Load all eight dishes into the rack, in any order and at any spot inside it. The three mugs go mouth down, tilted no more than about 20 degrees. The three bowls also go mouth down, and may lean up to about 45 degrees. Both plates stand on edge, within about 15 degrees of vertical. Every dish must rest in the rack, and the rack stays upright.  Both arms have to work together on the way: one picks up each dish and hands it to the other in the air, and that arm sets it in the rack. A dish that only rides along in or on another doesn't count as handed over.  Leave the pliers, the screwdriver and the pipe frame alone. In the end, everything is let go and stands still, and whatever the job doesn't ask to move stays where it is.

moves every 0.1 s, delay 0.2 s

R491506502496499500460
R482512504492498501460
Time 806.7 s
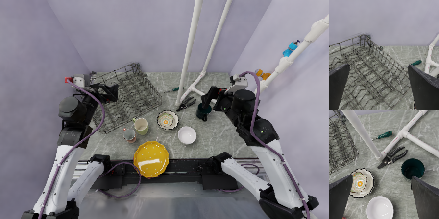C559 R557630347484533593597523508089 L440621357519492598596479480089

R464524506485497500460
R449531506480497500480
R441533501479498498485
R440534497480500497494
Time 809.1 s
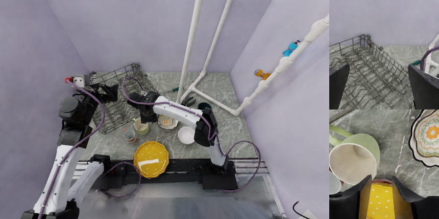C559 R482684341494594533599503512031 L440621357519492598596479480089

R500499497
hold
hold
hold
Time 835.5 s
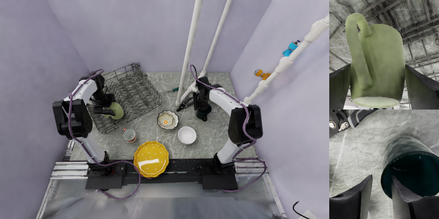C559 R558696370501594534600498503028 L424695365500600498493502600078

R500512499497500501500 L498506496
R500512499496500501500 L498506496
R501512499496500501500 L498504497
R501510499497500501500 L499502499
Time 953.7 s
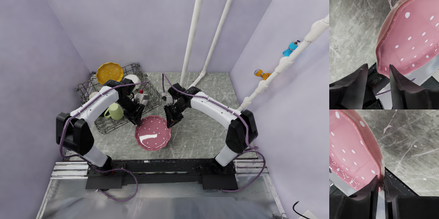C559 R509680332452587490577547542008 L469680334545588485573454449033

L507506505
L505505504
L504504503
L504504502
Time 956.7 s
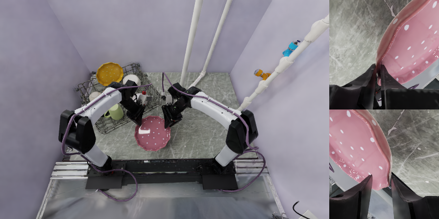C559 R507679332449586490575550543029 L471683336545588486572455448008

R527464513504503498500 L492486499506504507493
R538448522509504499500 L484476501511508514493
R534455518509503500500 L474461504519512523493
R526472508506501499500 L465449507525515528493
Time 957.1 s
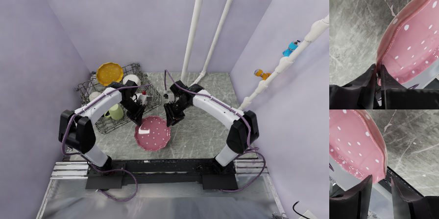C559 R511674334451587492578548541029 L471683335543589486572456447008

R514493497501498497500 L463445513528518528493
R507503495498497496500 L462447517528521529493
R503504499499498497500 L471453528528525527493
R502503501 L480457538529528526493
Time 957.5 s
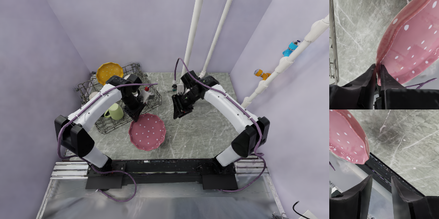C559 R519664338450587500579546541029 L465669337522598502568486428008

R501502502 L491460547530531523493
R500502502 L499464554530532522493
R500502502 L503467557532532518493
R499503502 L506468558533532514493
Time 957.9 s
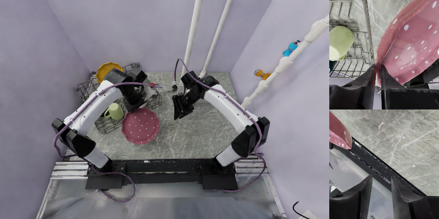C559 R520664338451587500579545541029 L465658346510597521545514412008

R500503501 L508466560537532509493
R500503501 L510463562540533504493
L510458560544533502493
L509451558546531501493
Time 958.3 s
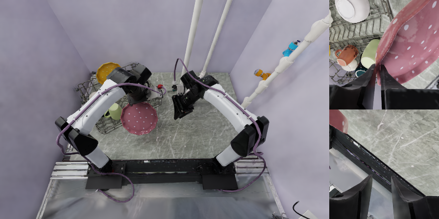C559 R520665338452588500579544542029 L469655357513592536514534407008

L510444560547530498493
L512440564547528495493
L512438567547528491493
L512435568546528488493
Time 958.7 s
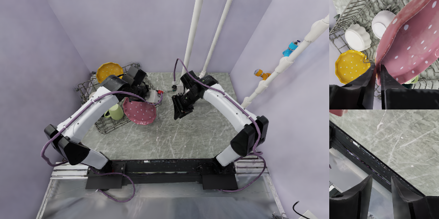C559 R520665338452588499579544542029 L472650366531580551486557419008

L512434569545528486493
L512431569546528486493
L513442574543528488493
L515458580538527491493
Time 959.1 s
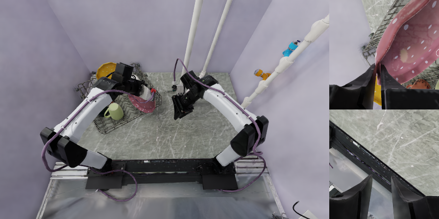C559 R520665338452588499579544542029 L473645380553563556476575438008

L512479583532525494493
L508486582529522495493
L504473568530518494493
L502459554531514494493
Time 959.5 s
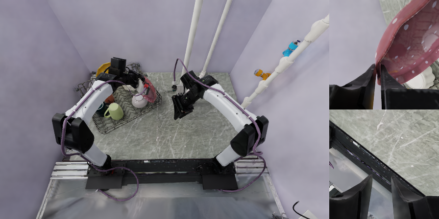C559 R520665338452588499579544542029 L475652396569554548471581449008

L501449537530509495493
L502443526528506496493
L502443521527503497493
L501446520525501497493
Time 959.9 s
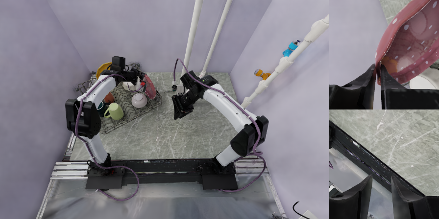C559 R520665338452588499579544542029 L476658407577548542469585458008

L499448521524500498493
L498450520523500498493
L498452519522500498493
L498458516519499498493
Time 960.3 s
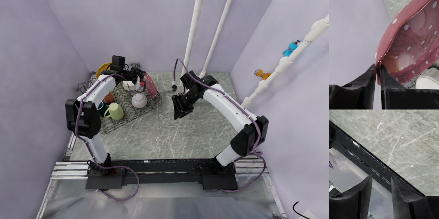C559 R520665338452588499579544542029 L477655408578546542469587462008

L498468513515499499493
L498477508511499499493
L499482505508499499493
L499486504506499499493
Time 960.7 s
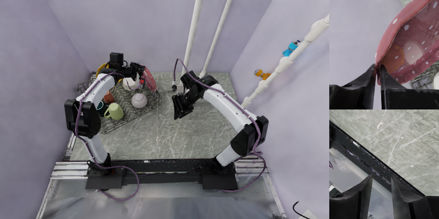C559 R520665338452588499579544542029 L476649411579540547470591472008

L499490502504499500493
L499493500
L499496499
L499496499
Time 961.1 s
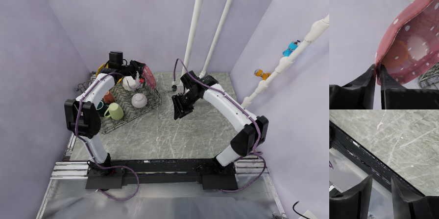C559 R520665338452588499579544542029 L477646413579537549471593477008

L499497499
hold
hold
L499503501
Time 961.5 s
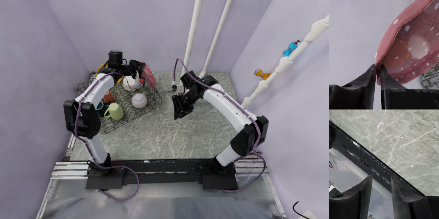C559 R520665338452588499579544542029 L477644412579536549471593478008

L499503501
L499503501
L499503501
L500502500
L500502500
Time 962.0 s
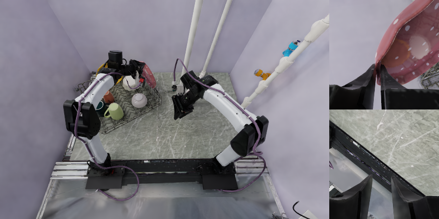C559 R520665338452588499579544542029 L476644412579536550471593478008

L500502500
L500502500
L500503500
L500503500
L500503500
L500504501496500500493
L500504503493501500493
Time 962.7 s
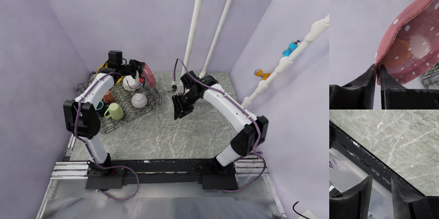C559 R520665338452588499579544542029 L476644412579537550471593478008

L500506505489501499493
L500514508484502499493
L501536509481502499493
L502557506479502499493
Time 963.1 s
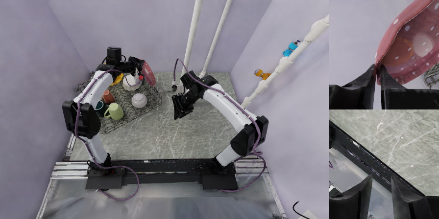C559 R520665338452588499579544542029 L476637413579537550471593478008

L504572502481502499493
L506575499484503499493
L506573498488503498493
L506568499491503498493
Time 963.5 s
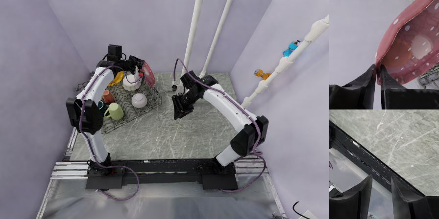C559 R520665338452588499579544542029 L475646415578542546470590469008

L507557500493503497493
L506548501495502497493
L506539501496502497493
L506535499495503497493
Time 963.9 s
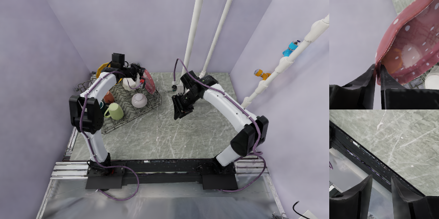C559 R520665338452588499579544542029 L475657415578545544469588465008

L506532498494503497493
L506531497493503497493
L506532497493503497493
L506533496492503497493
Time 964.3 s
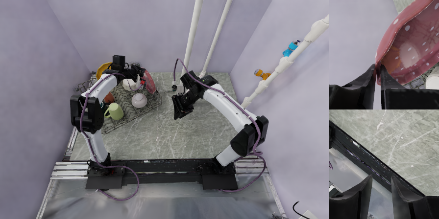C559 R520665338452588499579544542029 L475658416578543546469590468008

L506534496492503497493
L505535495491503498493
L505532495491502498493
L503522496493501498493
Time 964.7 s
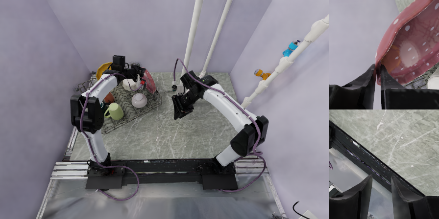C559 R520665338452588499579544542029 L476661416579543545470590467008

L502507497497501498494
L501504496497500499493
L500504496497500500494
L500504496497500500494
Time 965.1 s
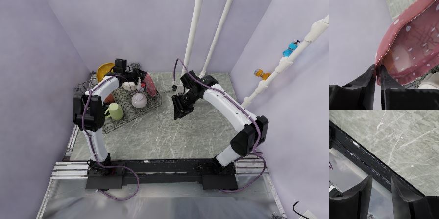C559 R520665338452588499579544542029 L477665416580543542470589465007

L500504496497500500494
L500504497497500500494
L500504497497500500494
L500504497497500500494
L500504497497500500494
L500503497
L500504497
L500504497497500500531
L500503497497500500531
L499503498498499501527
L497503501499498502500
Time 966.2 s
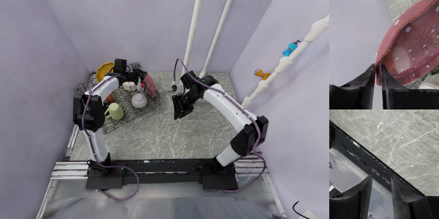C559 R520665338452588499579544542029 L477665415581542541472589464023

L496502503501498503500
L496501503501498503500
L496501504502498503500
L492496502502498502500
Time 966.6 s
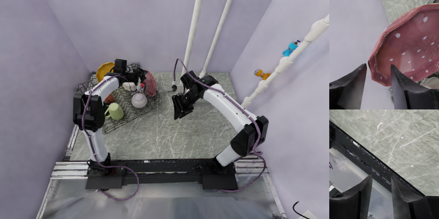C559 R520665338452588499579544542029 L478666414582543539472588462037

L487492499502498502500
L477482493502499502500
L467472488503499502500
L462462484503500501500
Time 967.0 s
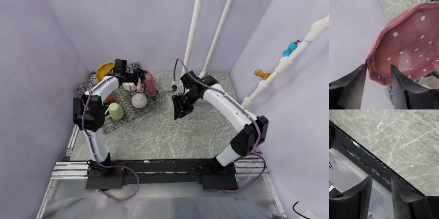C559 R520665338452588499579544542029 L476667414580545539471587460037

L464456481504501500500
L476462481503503499500
L486468484502504499500
L495478488502504499500
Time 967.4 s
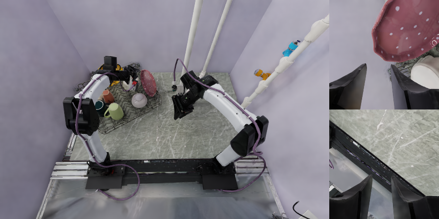C559 R520665338452588499579544542029 L463657410578546543471587460037

L500486492502504499500
L501490495502504498500
L501490497503503498500
L501489498503503498500
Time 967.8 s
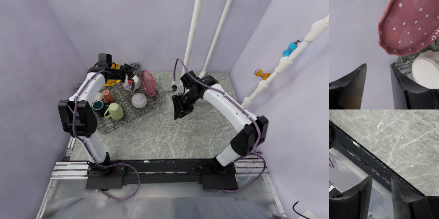C559 R520665338452588499579544542029 L462655408578546542471587459037

L500489499503503498500
L500489499503502499500
L500490499503502499500
L501493500
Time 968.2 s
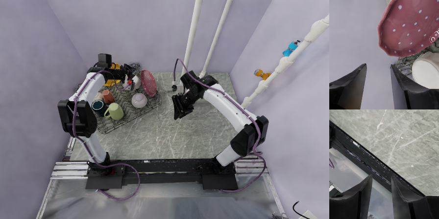C559 R520665338452588499579544542029 L462654407579545541471587460037

L501496500
L500498500
hold
hold
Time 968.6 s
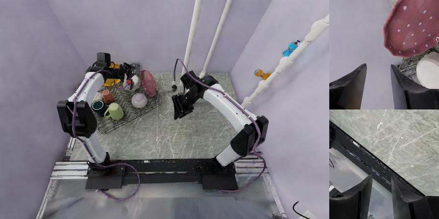C559 R520665338452588499579544542029 L462651407580543541471588463037

hold
hold
hold
hold
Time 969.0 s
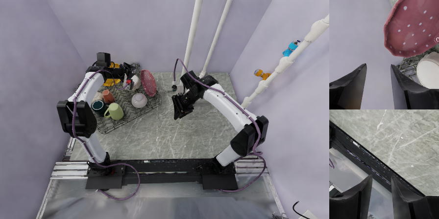C559 R520665338452588499579544542029 L462652407580543541471588463037

hold
hold
hold
hold
